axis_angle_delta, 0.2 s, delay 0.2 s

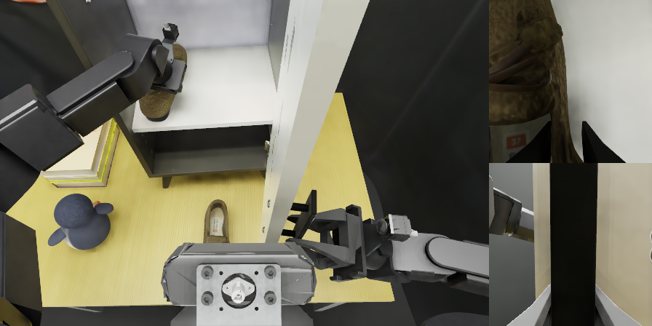R 191 -76 491, 13 93 34, 99 -13 0, 30. L 588 164 382, 42 -12 -90, -27 -96 0, 24. Camera 61 -1 886, 52 -1 -85, -1 -100 1

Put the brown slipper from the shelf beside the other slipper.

right position: 0.1 0.0 -0.2; rotation: -0.37 0.13 -0.92 0.3; gripper: 0.0
left position: -4.1 -2.1 3.2; rotation: -0.11 -0.41 -0.91 5.1; gripper: 0.0
